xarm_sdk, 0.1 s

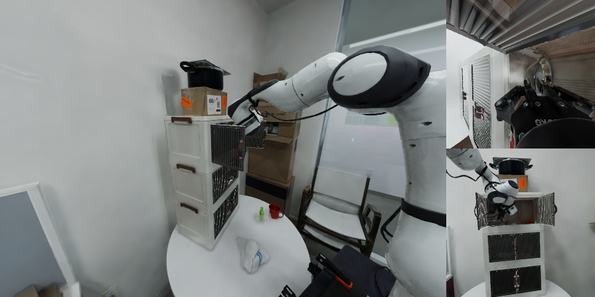R 751 103 617, 47 64 -61, 56 33 76, 24. Camera 71 404 831, 84 -48 -26, -50 -87 -2
arm.set_servo_cartesian([751.1, 103.1, 617.5, 128.8, -11.5, 134.5])
arm.set_gripper_position(235)

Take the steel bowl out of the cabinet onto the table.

arm.set_servo_cartesian([770.2, 112.1, 610.7, 128.4, -11.4, 134.1])
arm.set_gripper_position(234)
